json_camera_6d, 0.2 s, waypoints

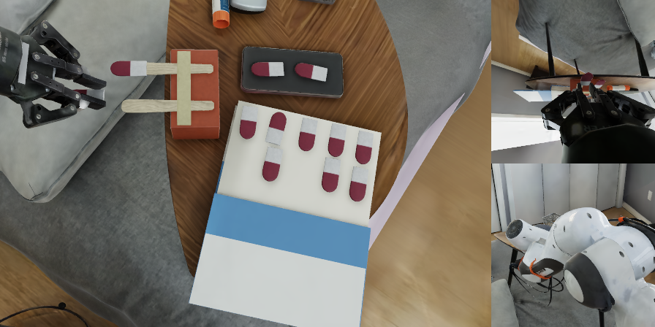R -203 -94 605, 61 18 77, -4 -97 25, 24. Camera 629, 3 -27 -96
{"arm": {"position": [-0.203, -0.094, 0.605], "rotation": [-0.791, 0.186, 0.583, -0.041, -0.967, 0.253], "gripper": 0.024}}

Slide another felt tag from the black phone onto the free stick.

{"arm": {"position": [-0.202, -0.085, 0.618], "rotation": [-0.803, 0.180, 0.569, -0.036, -0.966, 0.255], "gripper": 0.000}}
